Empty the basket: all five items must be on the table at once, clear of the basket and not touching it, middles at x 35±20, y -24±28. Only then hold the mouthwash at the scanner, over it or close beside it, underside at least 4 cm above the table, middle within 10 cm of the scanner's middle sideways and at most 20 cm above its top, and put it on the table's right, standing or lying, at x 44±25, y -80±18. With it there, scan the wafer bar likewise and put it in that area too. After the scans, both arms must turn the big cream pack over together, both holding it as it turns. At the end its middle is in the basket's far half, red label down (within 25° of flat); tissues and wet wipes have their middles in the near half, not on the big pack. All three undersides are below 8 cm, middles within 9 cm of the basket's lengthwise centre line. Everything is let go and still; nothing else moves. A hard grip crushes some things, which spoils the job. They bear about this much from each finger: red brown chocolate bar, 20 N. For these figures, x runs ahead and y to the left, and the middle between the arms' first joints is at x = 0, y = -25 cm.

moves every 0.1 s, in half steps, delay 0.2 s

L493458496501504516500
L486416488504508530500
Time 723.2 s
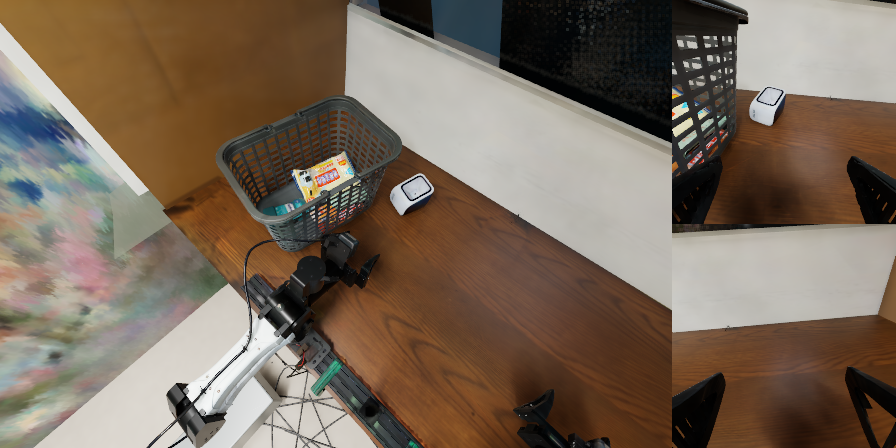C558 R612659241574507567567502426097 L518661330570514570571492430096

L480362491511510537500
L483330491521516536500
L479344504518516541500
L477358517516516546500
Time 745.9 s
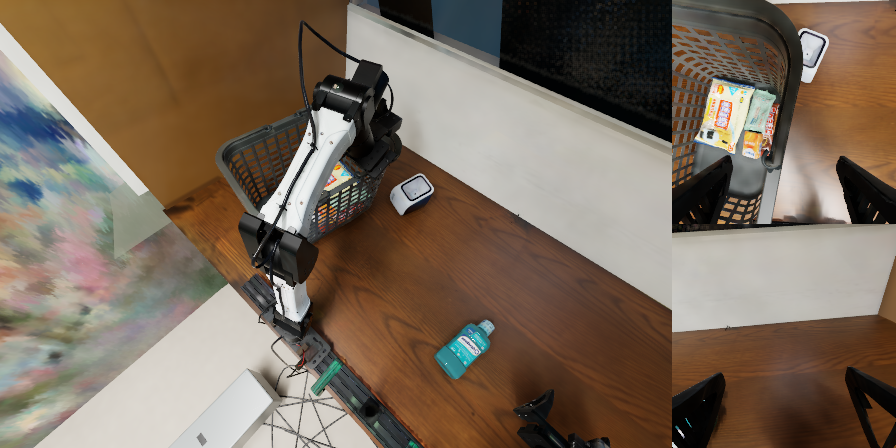C558 R612659241574507567567502426097 L517625366528590534572504431080

L460482536507510493500
L455488540507510493500
L441496549506508494500
L457494536506508494500
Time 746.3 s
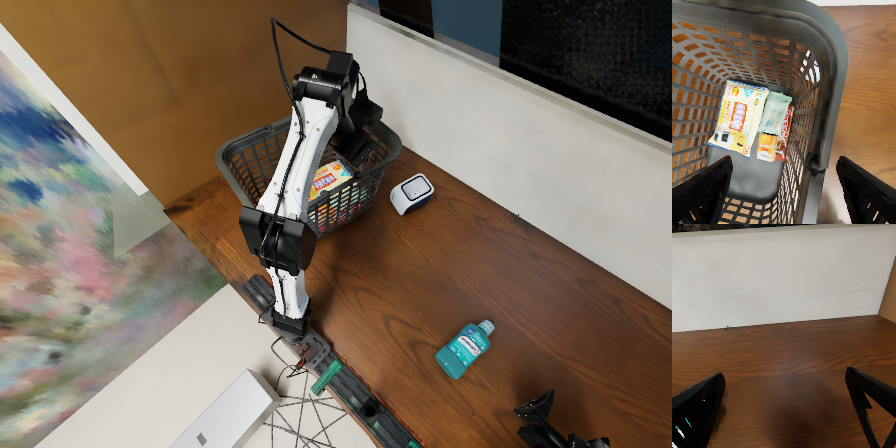C558 R612659241574507567567502426097 L508626374529589534572503430080

L463504530503512494500
L463514528501514496500
L453528532497514497500
L457544525493516498500
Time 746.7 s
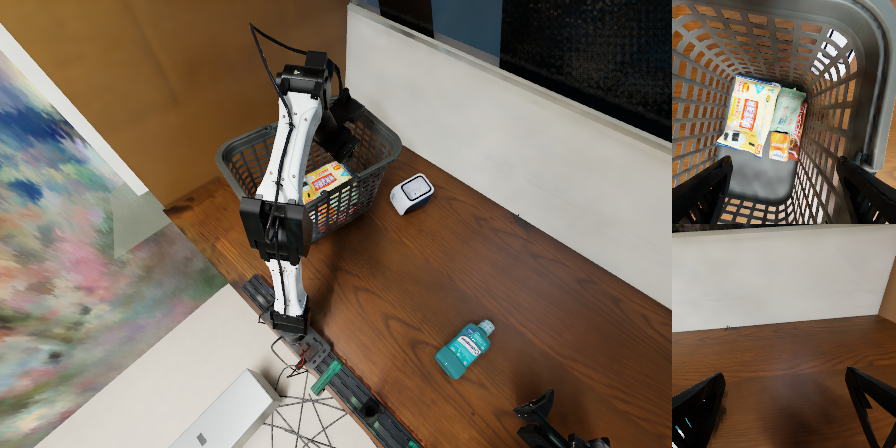C558 R612659241574507567567502426097 L500631380531590531570501429080

L464556515489518500500
L470566507484518501500
L480548502489514500500
L482552495486514500500
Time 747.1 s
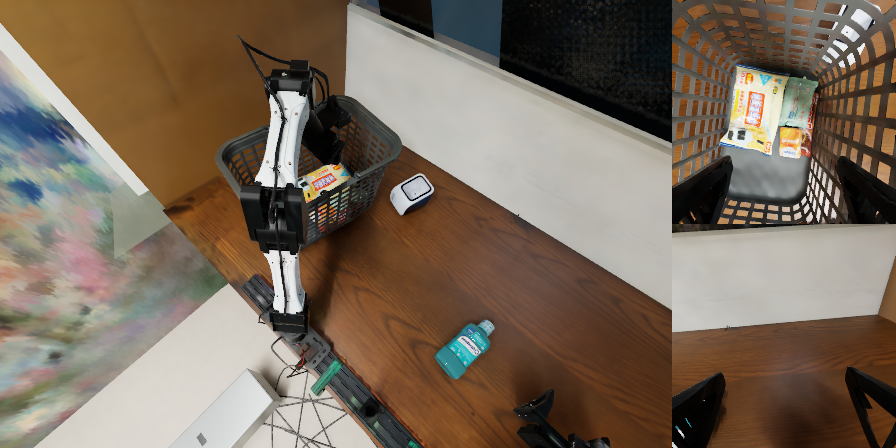C558 R612659241574507567567502426097 L493642384531593521565496424080

L483558488483514500500
L482574487477516500500
L485560490482512498500
L486560486480512500500
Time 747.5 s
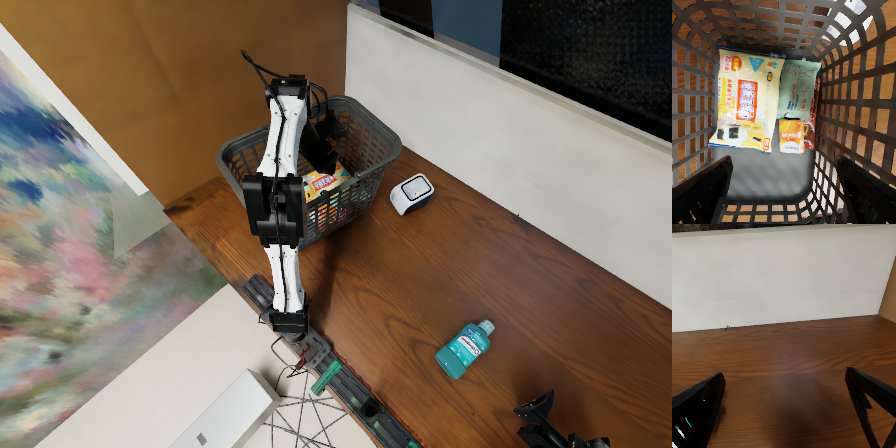C558 R612659241574507567567502426097 L491651383530595510560490421080

L488560479480512500500
L486572474476514501500
L486580469469514502500
L486574469470514504500
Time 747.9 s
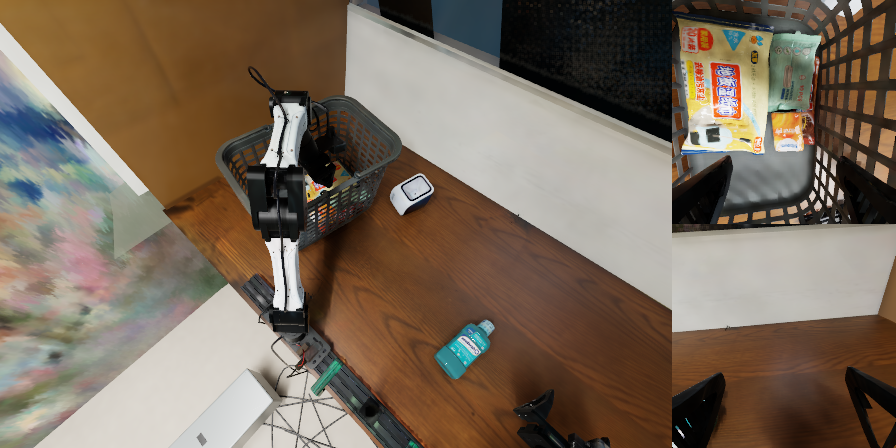C558 R612659241574507567567502426097 L491663380529595497555480419080

L488564470475512502500
L492550477486508503500
L496540484493506501500
L497532491
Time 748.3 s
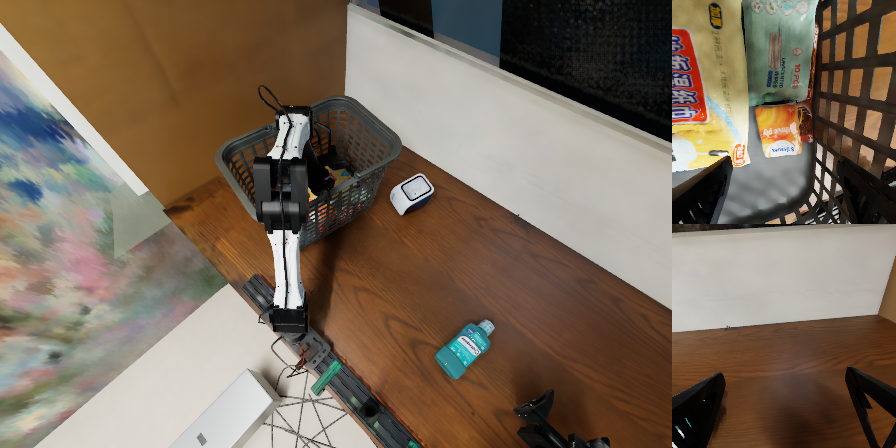C558 R612659241574507567567502426097 L490675376528594480551468420080

L497524494
L497520494
L497516497
L499516499
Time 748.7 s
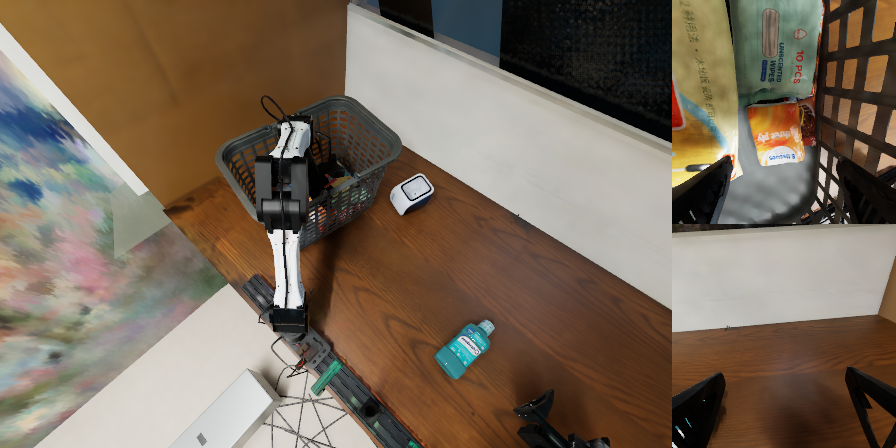C558 R612659241574507567567502426097 L490680375528594479550468420080

L500516497
L500516494
L501510496
L500504497
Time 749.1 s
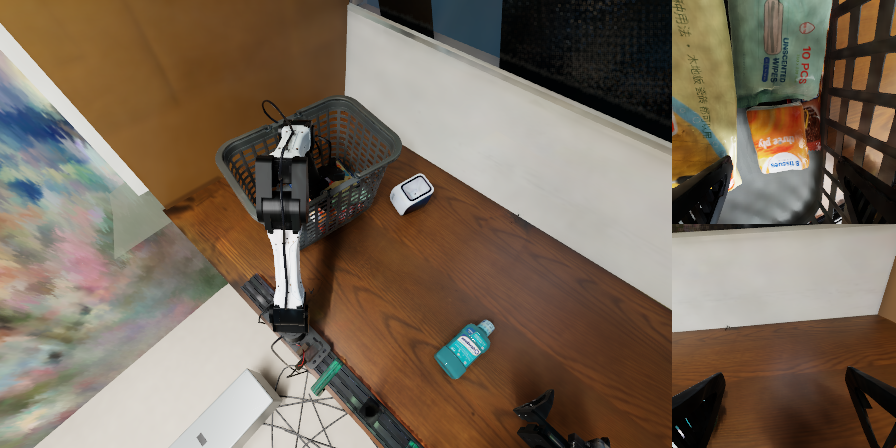C558 R612659241574507567567502426097 L490683374528594480550468420080

hold
hold
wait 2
L503524494501484501500
L507546487504468501500
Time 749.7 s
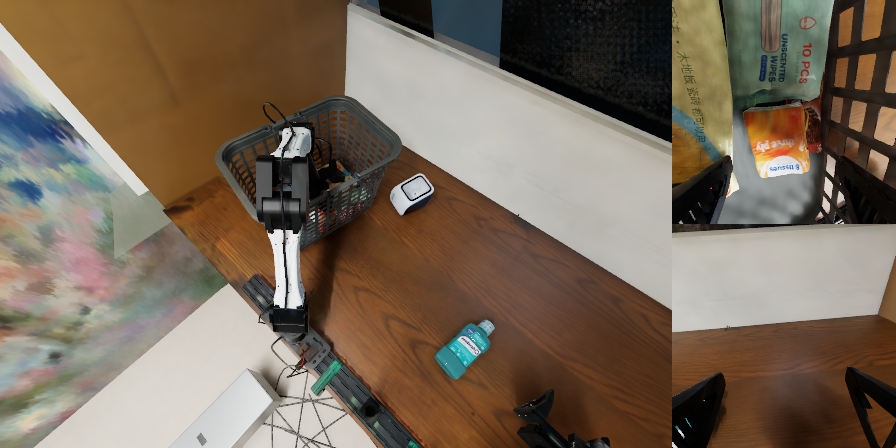C558 R612659241574507567567502426097 L490684374527594479550468420080

L509544486503470503500
L503526497503478503500
L497508506503484503500
L497504508503488503500
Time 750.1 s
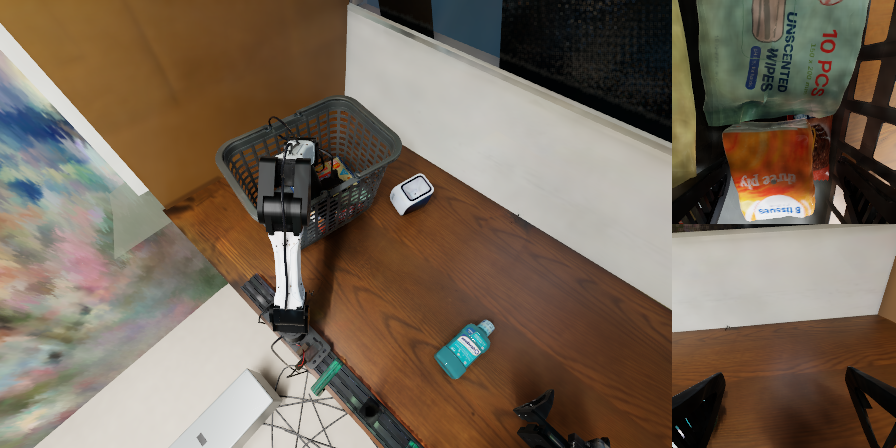C558 R612659241574507567567502426097 L493693371529594482556468423080

L496504507501490501495
L494504506501492501495
L494502503501494501492
L496502501500494500492
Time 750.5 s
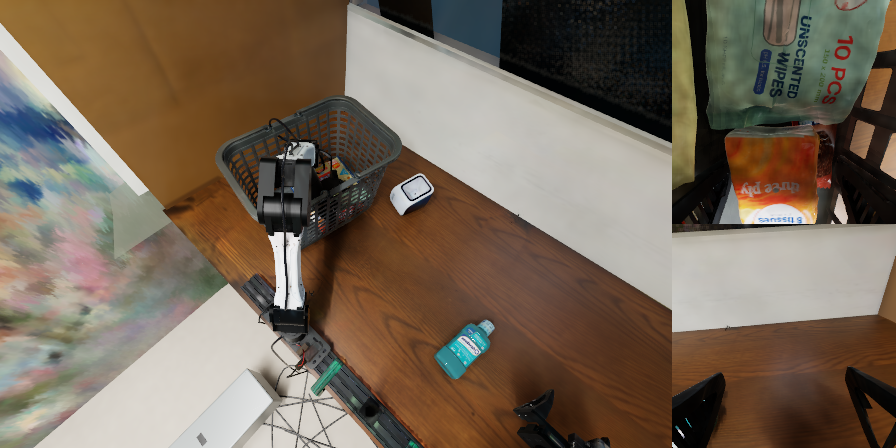C558 R612659241574507567567502426097 L493694372529594484558469425075

L494500500499494501492
L496498499497494500492
L496498499499496501492
L496498501500496500492
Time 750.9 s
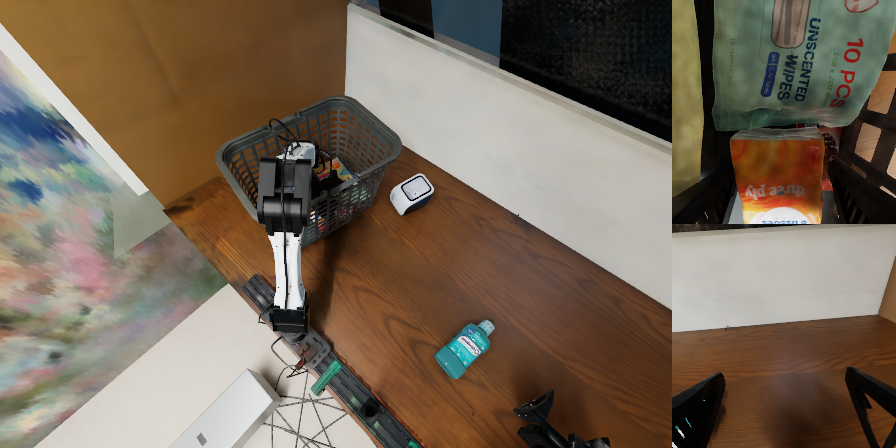C558 R612659241574507567567502426097 L493694373528595484559470425062

L497498500500498500492
L496498501500498500492
L499498501500500500492
L500496503501500499492
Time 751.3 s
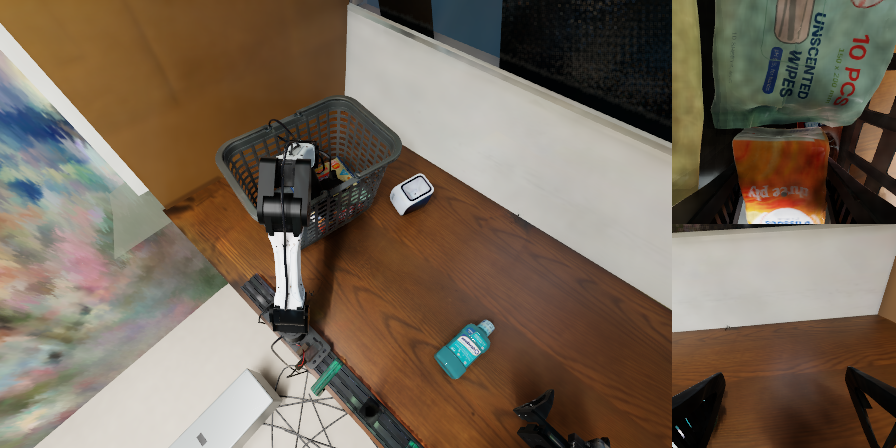C558 R612659241574507567567502426097 L492694372528595484560470426055

L500498503501500499495
L500498503501500499506
L500480511
L501460518
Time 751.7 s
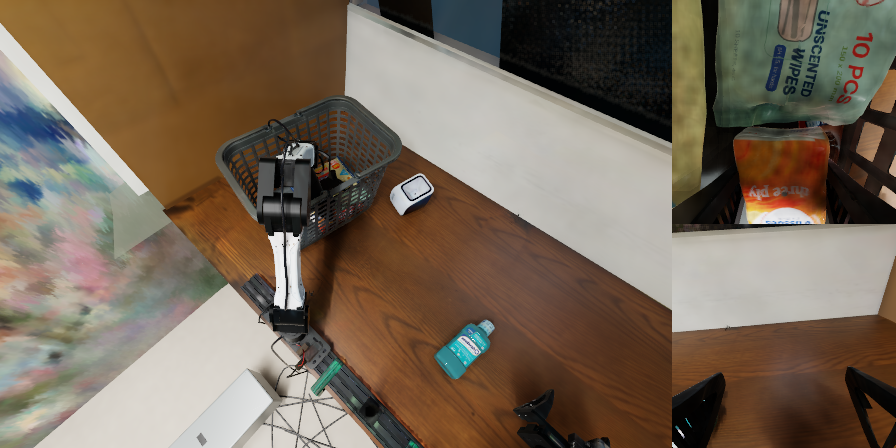C558 R612659241574507567567502426097 L492694372528595484561470426053

L498422530
L495396541508502500500
L497424534510502499500
L500462528510502499500
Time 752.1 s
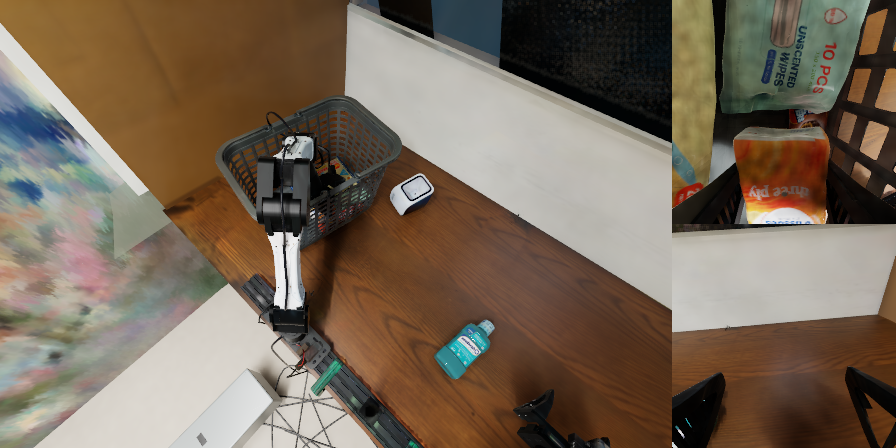C558 R612659241574507567567502426097 L491683374528594482561468428053

L500486514
L501488513
L501488513
L501490513
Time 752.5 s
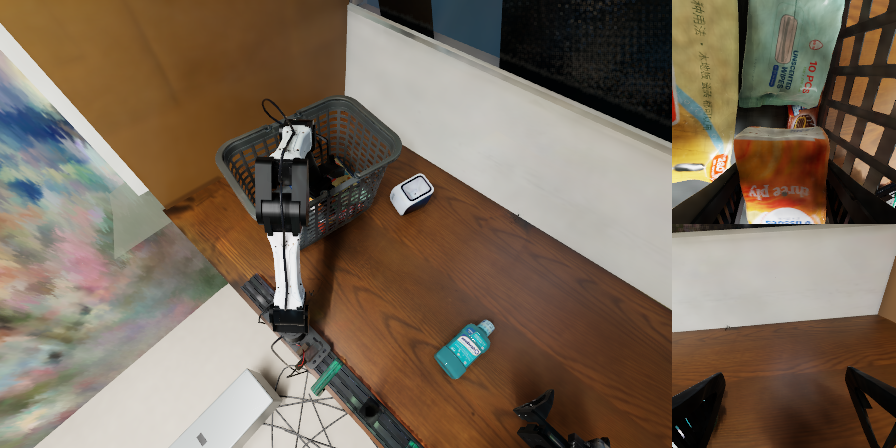C558 R612659241574507567567502426097 L491681375529594484561469427053

L501492510
L500496506
hold
hold
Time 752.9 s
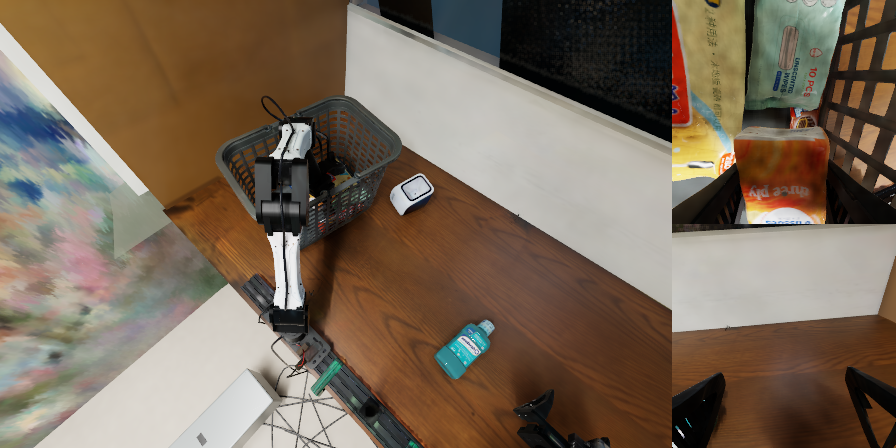C558 R612659241574507567567502426097 L491679377529595486561470426053

hold
hold
hold
hold
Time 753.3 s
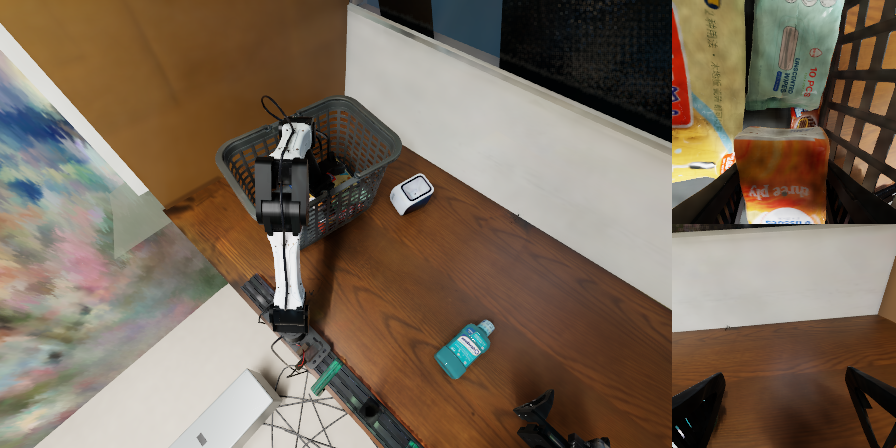C558 R612659241574507567567502426097 L491679377529595485560470426053

L499452499510496502500
L499404499523494503500
L497362500537490503500
L496328501548488506500
L497322494551484507500
L499332487551482507500
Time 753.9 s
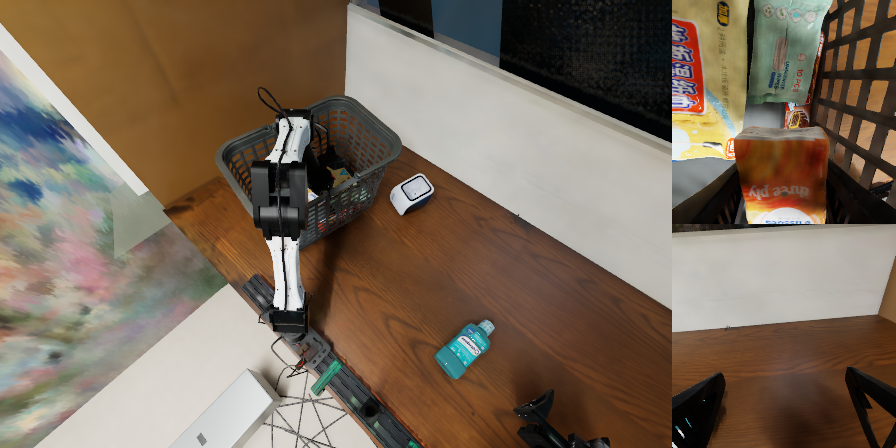C558 R612659241574507567567502426097 L491664376528596497562479424053

L503344475545480506500
L506348466545478506500
L521358447542478504500
L530366427540476503500
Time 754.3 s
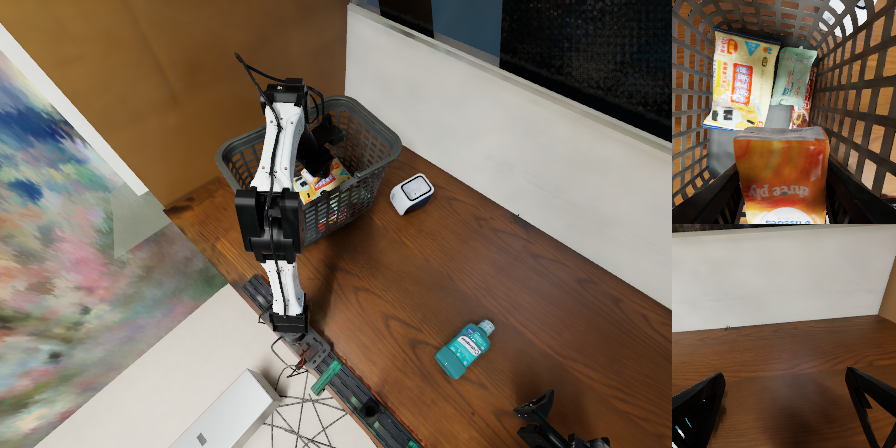C558 R612659241574507567567502426097 L490639374525594523568500426053

L534402414528478500500
L533434416521478499500
L527464418513478499500
L515490438504480501500
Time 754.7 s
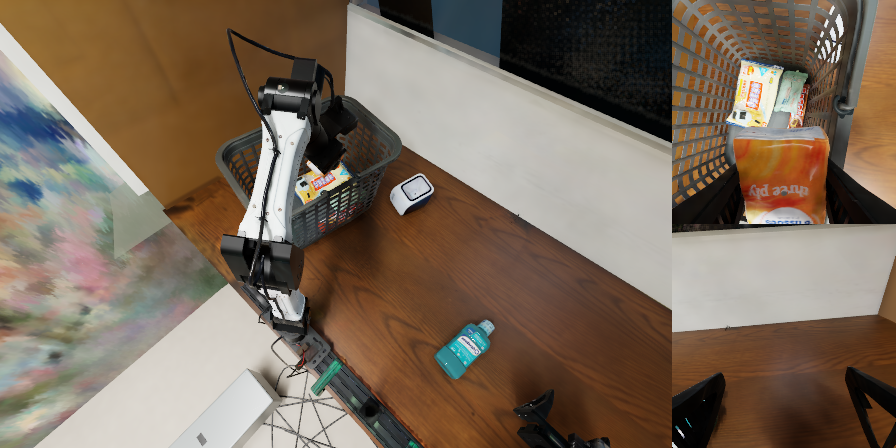C558 R612659241574507567567502426097 L497621362523588542571513431053

L514510439499480501500
L517526431496480501500
L521530418497482500500
L511518437501482499500
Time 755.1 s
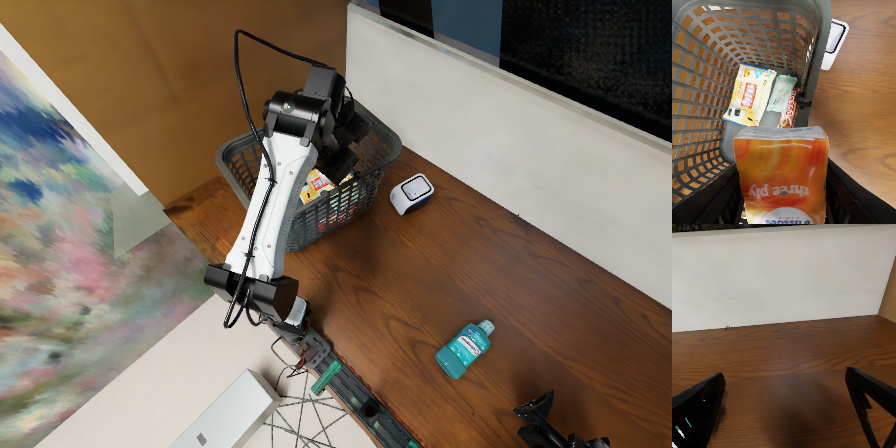C558 R612659241574507567567502426097 L504621350522588543574513434053

L504530446501478499500
L505550451497478500500
L507566444493478501500
L502548459497478500500
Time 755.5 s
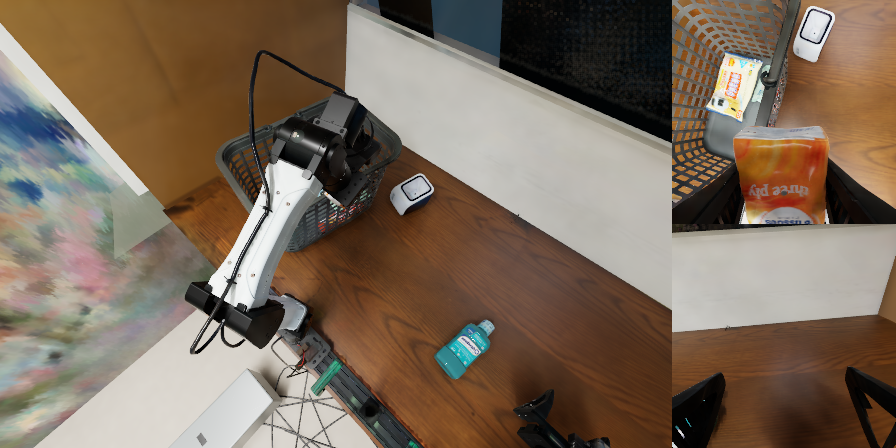C558 R612659241574507567567502426097 L507626340521589541576512436053

L496554470499476501500
L495568474499474501500
L493586470494472503500
L490566479497476503500
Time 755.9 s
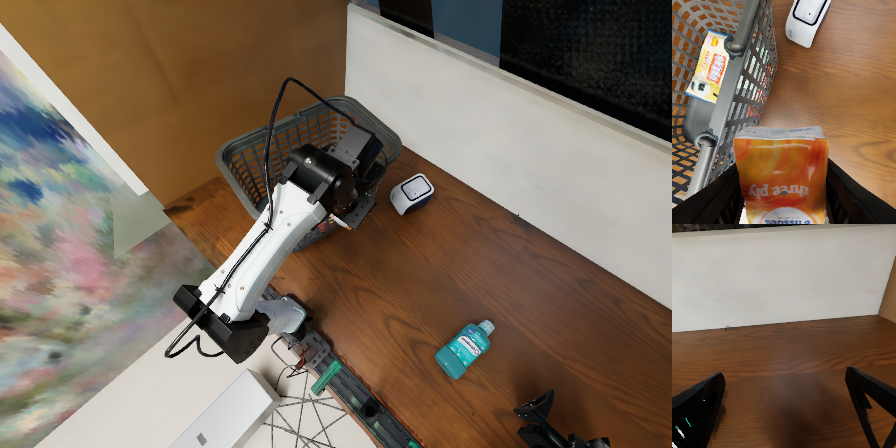C558 R612659241574507567567502426097 L509634334518590540579510440053

L489566483497474503500
L490572484499474504500
L489588480494474506500
L486568486499478504500
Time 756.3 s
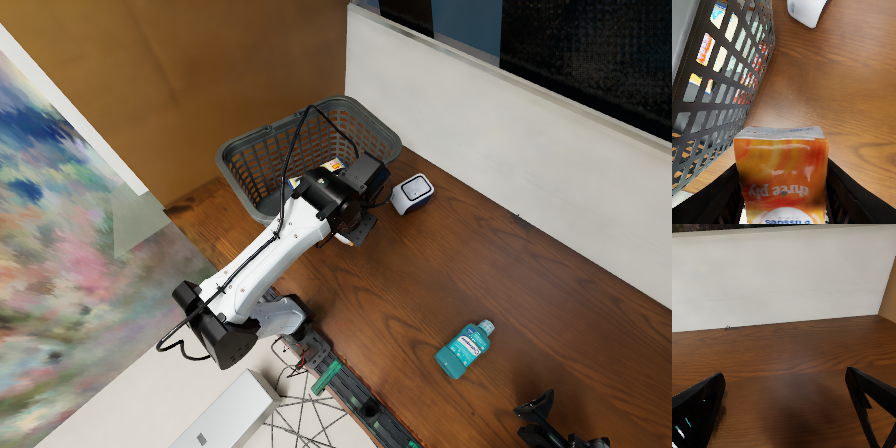C558 R612659241574507567567502426097 L510645331513592536584509446053

L485568487499476504500
L487574487500476503500
L488588484497476506500
L486570486499480504500
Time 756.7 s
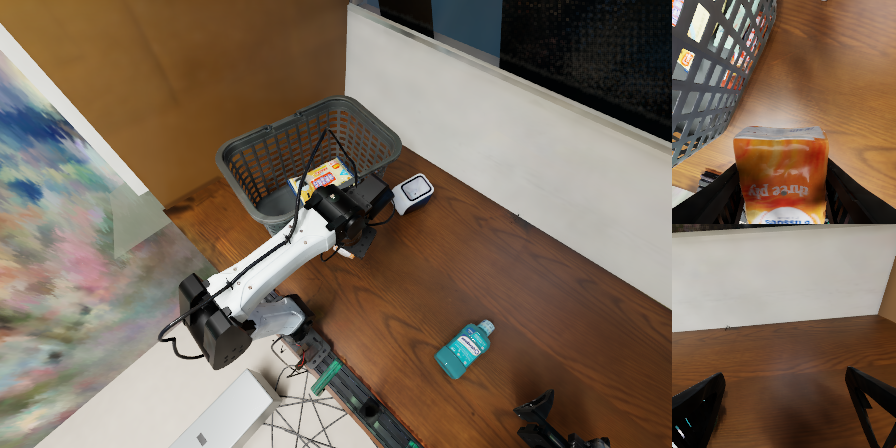C558 R612659241574507567567502426097 L510659328508594532588509454053

L485570487499480504500
L486580488499480504500
L485594484496480507500
L485574487497484508500
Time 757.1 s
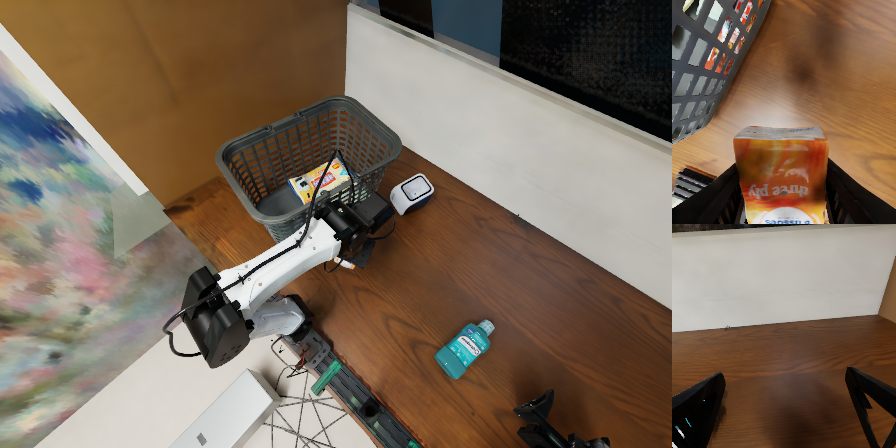C558 R612659241574507567567502426097 L510668327505595530591508460053

L482576487498486507500
L485582490500486506500
L480592483497486508500
L480576483497488508500
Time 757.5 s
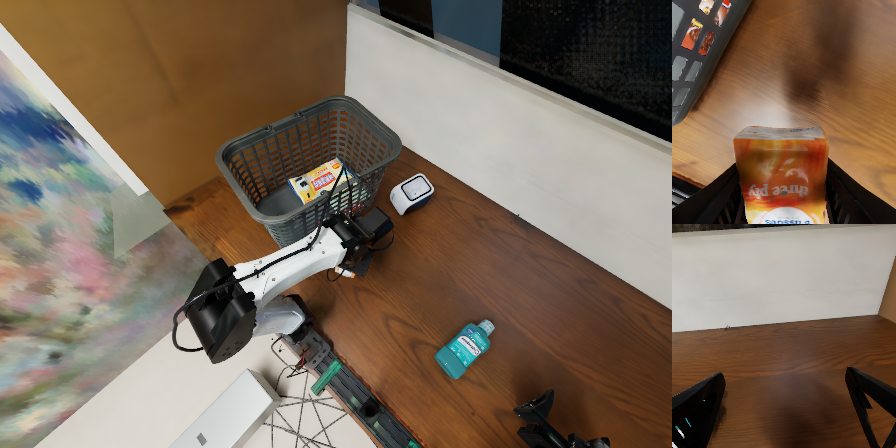C558 R612659241574507567567502426097 L510680326503596528593507465053

L482566487501492507500
L486558494503494506500
L482558493501494507500
L480550491501494507500
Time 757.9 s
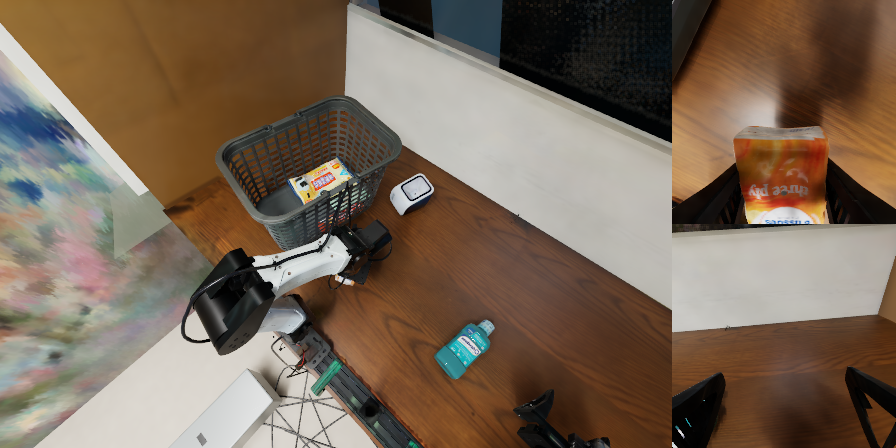C558 R612659241574507567567502426097 L510691325501597526594508467053

L480542491503496506500
L483536494504496504500
L483532494503496506500
L483530494503496506500
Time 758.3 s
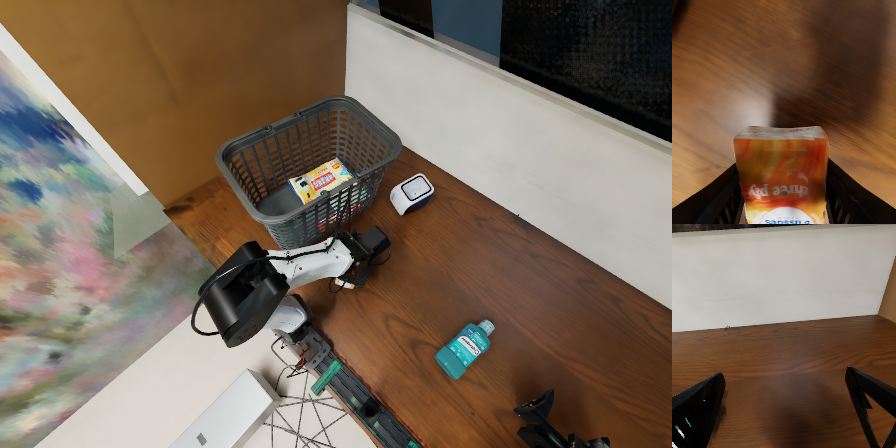C558 R612659241574507567567502426097 L510696325501597526594508467053

L483530494503496506500
L483530494503496506500
L480528494503496506500
L480522494503496506522
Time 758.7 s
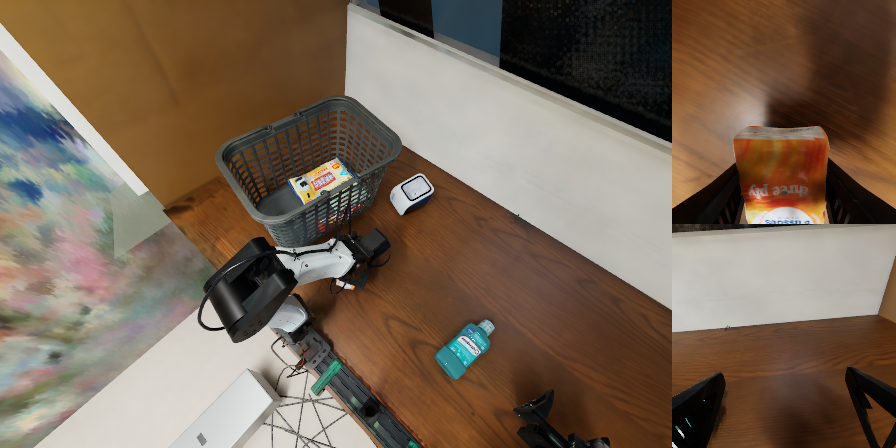C558 R612659241574507567567502426097 L510699325501597525594508467053

L482516493503496506522
L482514493503496506512
L482512493504496504500
L483512494504496504500
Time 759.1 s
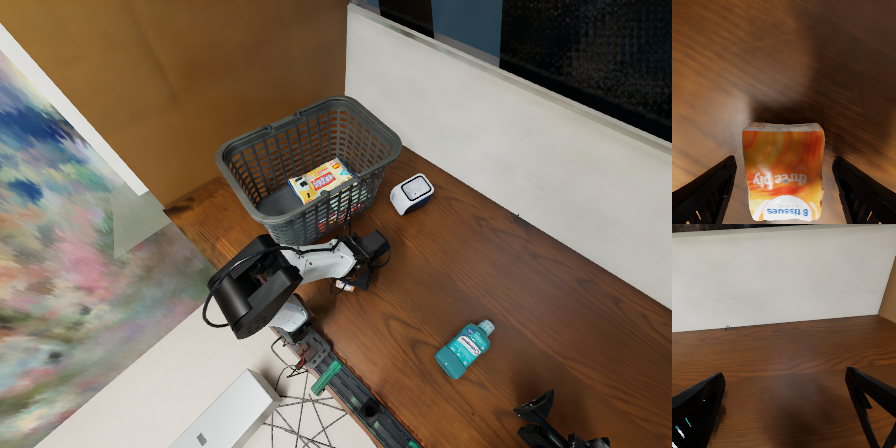C558 R612659241574507567567502426097 L510700325500597525594508467074

L486508497504496504500
L493502501
hold
hold
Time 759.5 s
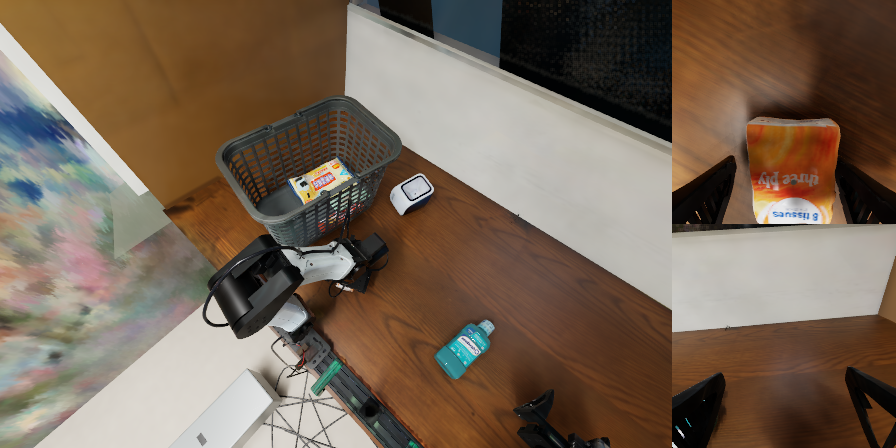C558 R612659241574507567567502426097 L508702324497597526595511469074

hold
hold
hold
hold
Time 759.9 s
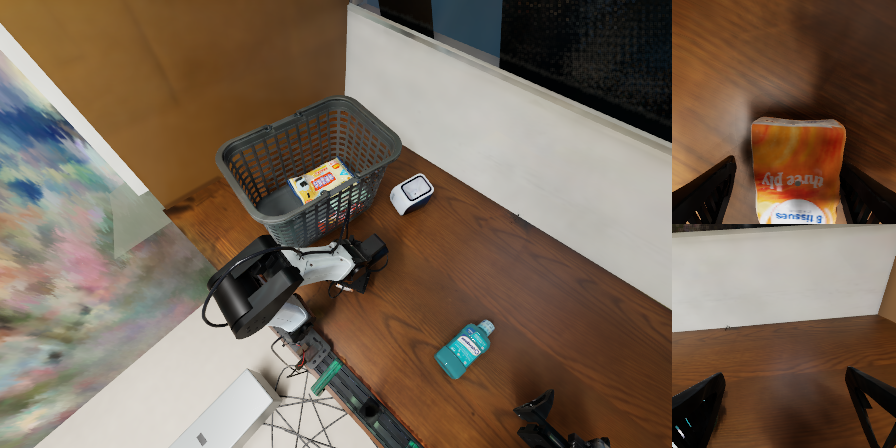C558 R612659241574507567567502426097 L508702324497596527595511470074

hold
L506480503
L508460509
L514426512
L525396520504502493500
L528368523509500486500
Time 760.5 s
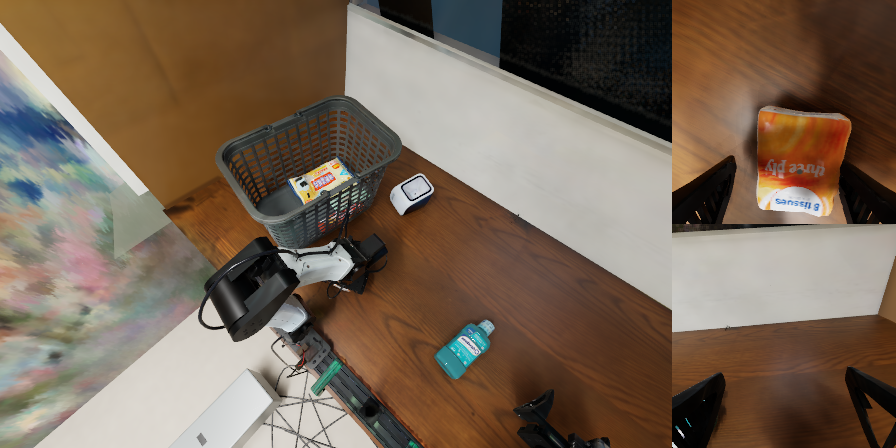C558 R612659241574507567567502426097 L506699323493597524594514469074

L528356520509498483500
L527348519510494482522
L527346519510490479522
L522346520510484473510
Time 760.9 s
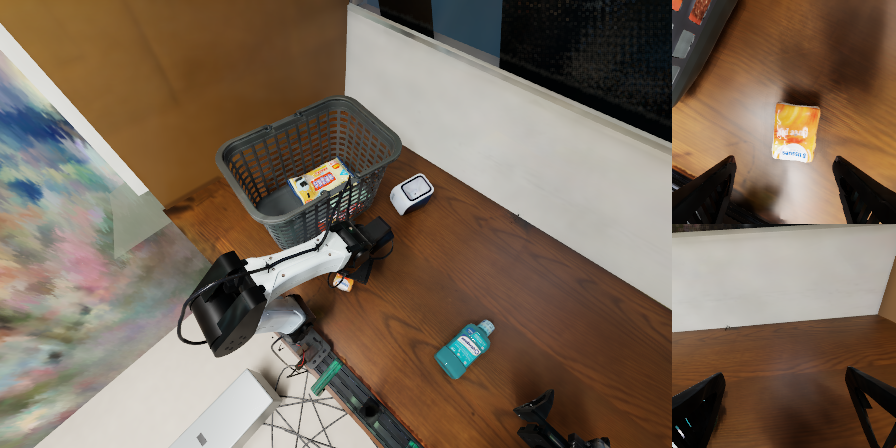C558 R612659241574507567567502426097 L507677324497596527595511470086

L518348519512482469500
L511348523512478466500
L507348524512476466500
L501352535510472465500
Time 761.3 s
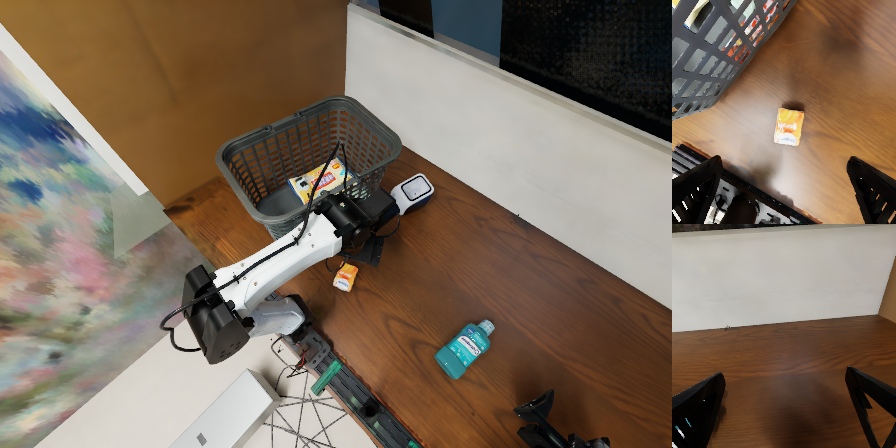C558 R612659241574507567567502426097 L509654327505594533598502478095

L495358544510472465500
L488378559509470466500
L483394569509470469500
L478428572505474473500
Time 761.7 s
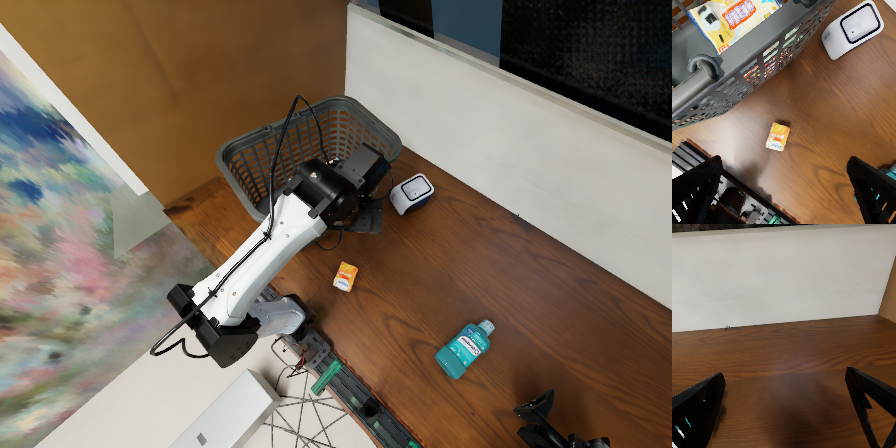C558 R612659241574507567567502426097 L506630334515589544599486495095

L478454572500480477500
L480470566500486480500
L483482572500488480500
L480494572500490480500
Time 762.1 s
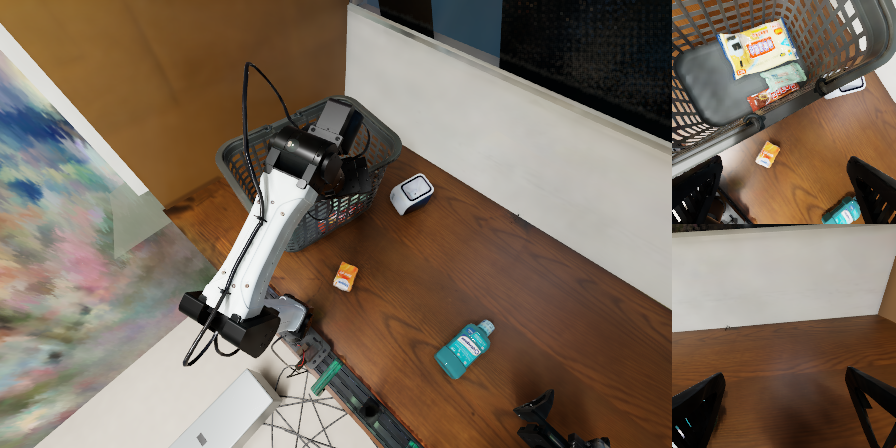C558 R612659241574507567567502426097 L500622346515586549596475515095

L476502576499488479500
L488500551499496484500
L488514548497498483500
L484522552499496482500
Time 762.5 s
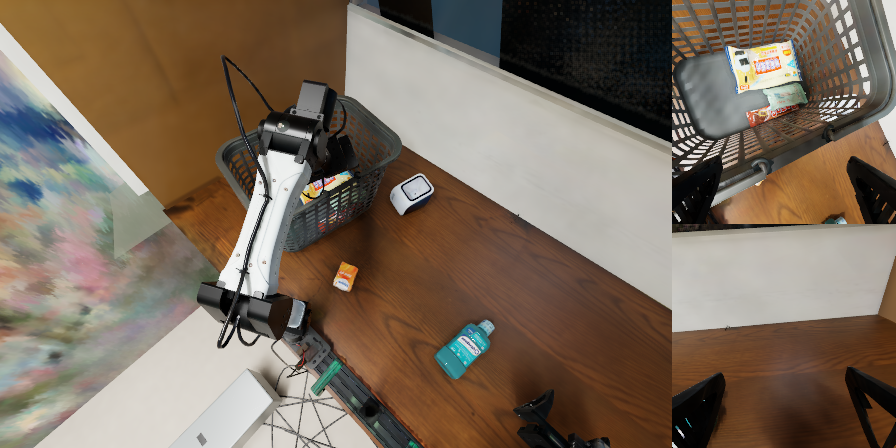C558 R612659241574507567567502426097 L494623358515585551591468526095

L474540562495492480500
L484544544489498486500
L485552542488498484500
L482554545492498483500
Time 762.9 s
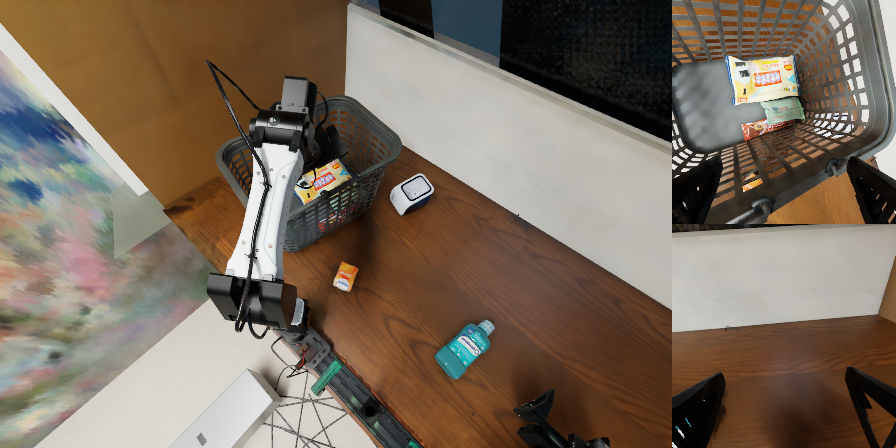C558 R612659241574507567567502426097 L489627366518583553586461532095

L474566550492494480500
L484556535489498483500
L485560531489498483500
L485562537493496481500
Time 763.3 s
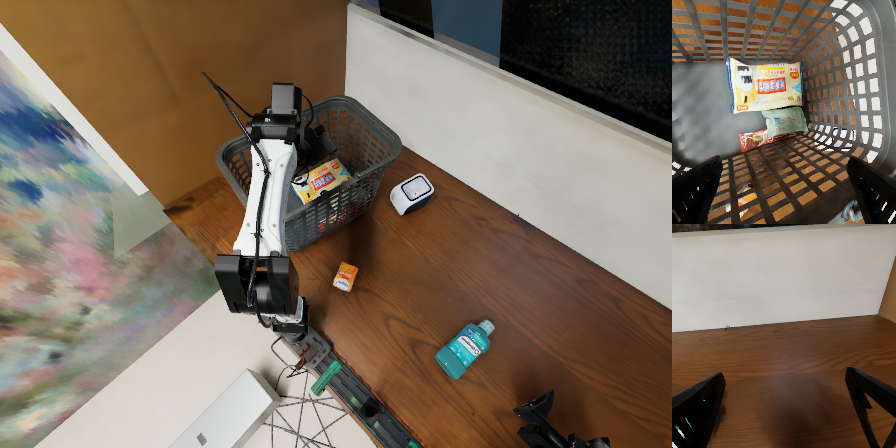C558 R612659241574507567567502426097 L484635373520583552581456538095

L480576539492494480500
L487564527489496483500
L488566522489496483500
L487568527492496483500
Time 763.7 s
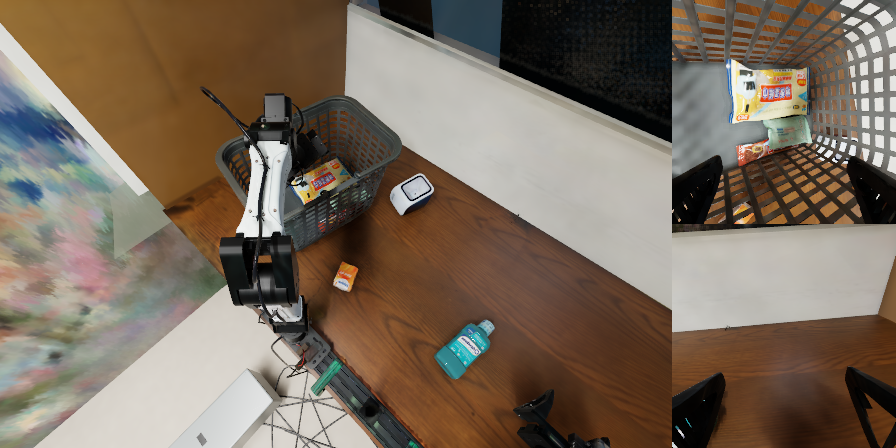C558 R612659241574507567567502426097 L481645379523583551577453542095

L481584529490494481500
L487570518489496483500
L491572514489496486500
L491572517493498487500
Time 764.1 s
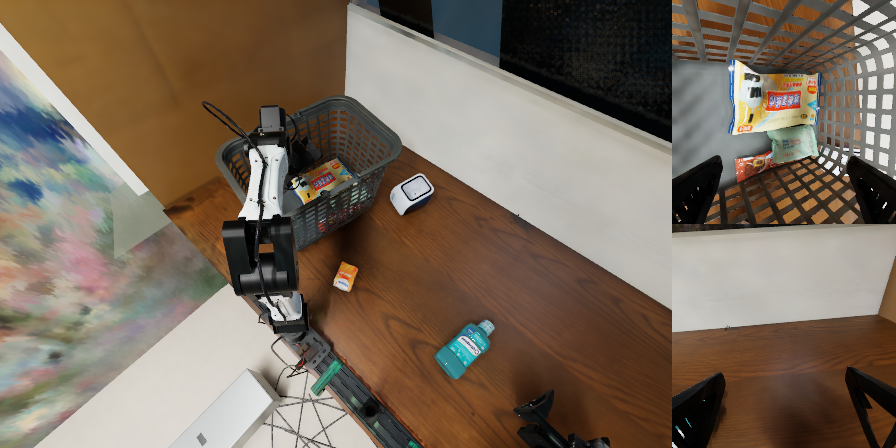C558 R612659241574507567567502426097 L478655383525583550573450546095

L490584515492498489500
L491578508487498490500
L497564503490500493500
L500552503494500494500
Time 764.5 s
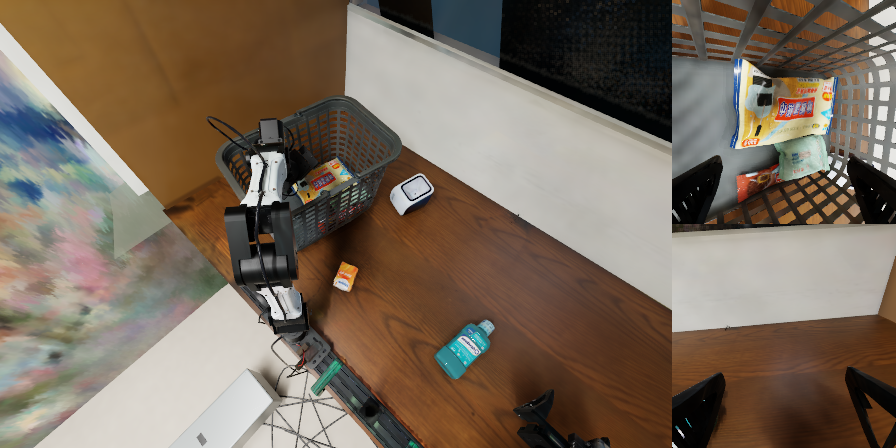C558 R612659241574507567567502426097 L476666386525583549571449549095

L500548500493500496500
L501546499493500496500
L501542499493500496500
L501538499493500498500
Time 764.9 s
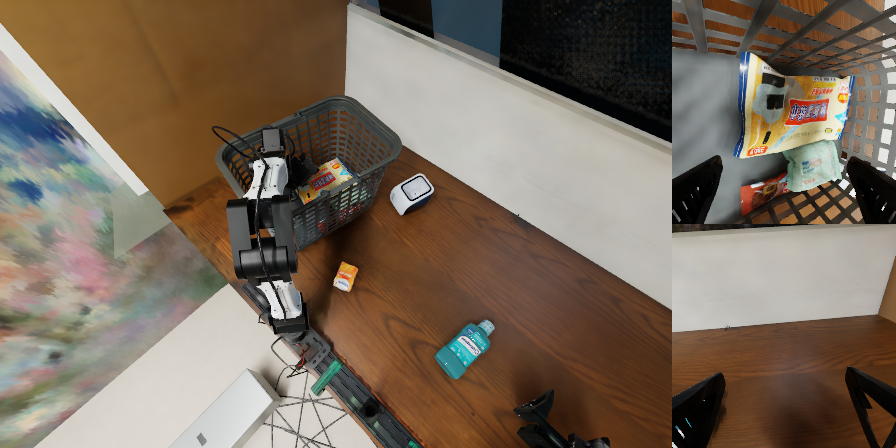C558 R612659241574507567567502426097 L476672387525583549571449549095

L501536499493500498500
L500534500493500498500
L499534499493502498500
L499532499493502498500
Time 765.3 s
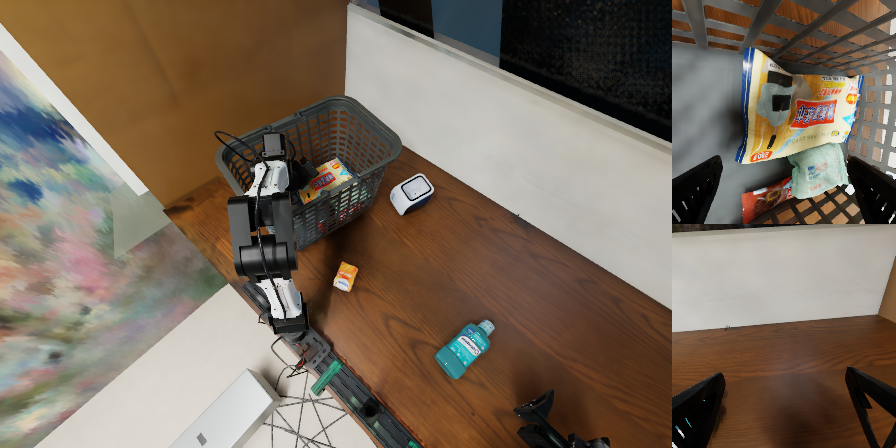C558 R612659241574507567567502426097 L476675387525584549570449550095

L500526497
L500522500
L500518500
L500518500
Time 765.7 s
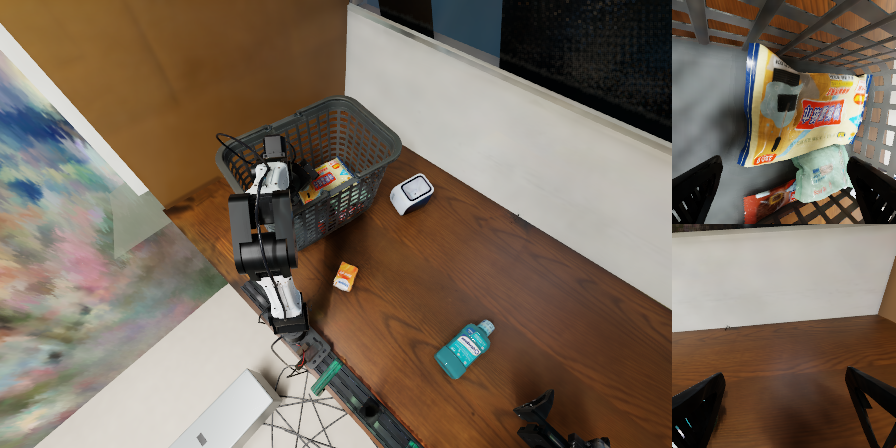C558 R612659241574507567567502426097 L476676387525584548570450551096

L500518500
L500518500
L500514500
L500506500
hold
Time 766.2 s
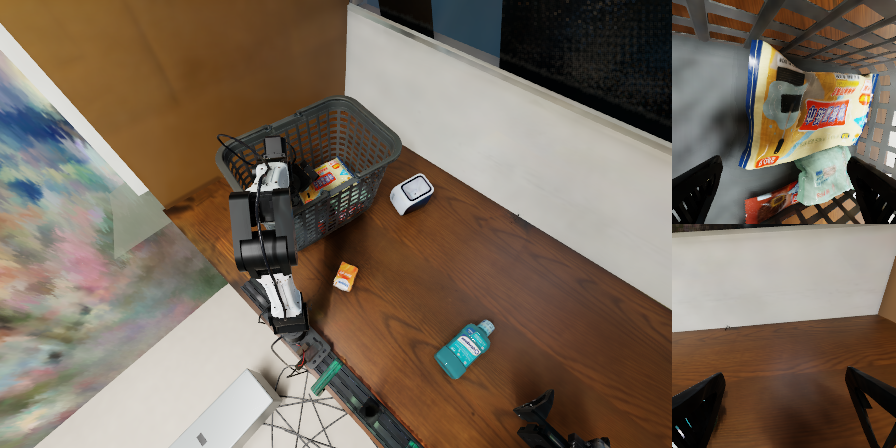C558 R612659241574507567567502426097 L476679386526585546570451552096

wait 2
L497526506
L494546508500502503500
L494554503
L504544501496502499500
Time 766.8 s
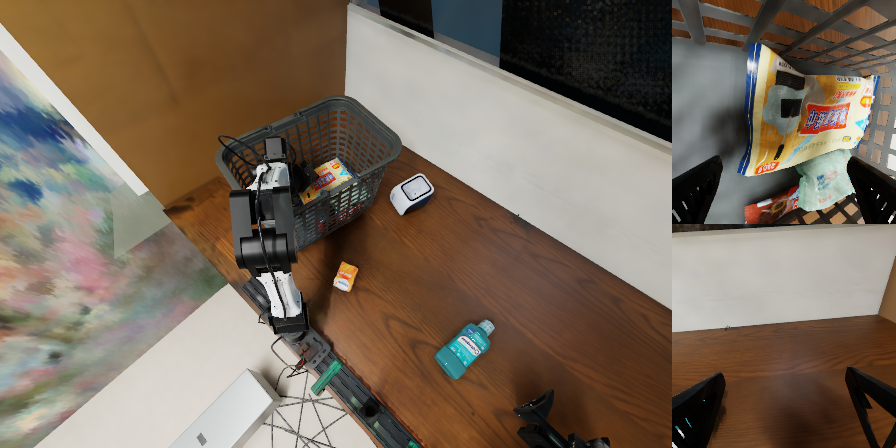C558 R612659241574507567567502426097 L475681388525584547571450550096

L513528507501500496500
L513516507503500494500
L517512503500498492500
L524506505500500492500
